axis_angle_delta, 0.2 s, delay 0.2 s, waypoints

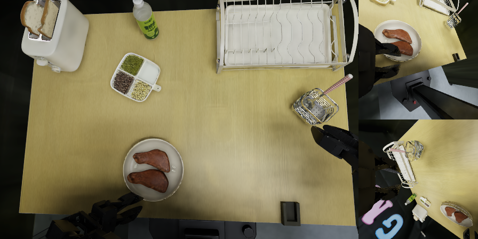R 348 -289 270, 62 44 -64, -10 86 49, 40. L 113 202 80, 12 -54 -84, -96 16 -24, 28. Camera 300 1 854, 12 9 -99, 1 -100 -9

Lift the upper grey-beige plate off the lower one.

right position: -0.1 0.1 -0.1; rotation: 0.34 0.75 0.57 0.2; gripper: 4.1
left position: 0.2 -1.6 -2.2; rotation: -0.40 0.45 -0.80 0.4; gripper: 2.8
